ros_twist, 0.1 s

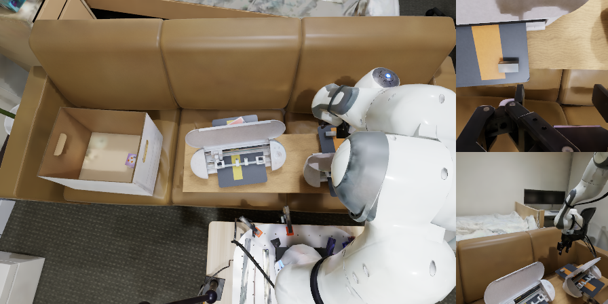R 505 -159 329, 1 4 -100, -3 100 4, 76. Camera 155 203 1242, 26 4 -96, 0 -100 -4

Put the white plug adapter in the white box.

twist: {linear: {x: 0.045, y: -0.159, z: -0.214}, angular: {x: -0.10, y: 0.00, z: 0.06}}
gripper: {position: 0.076}
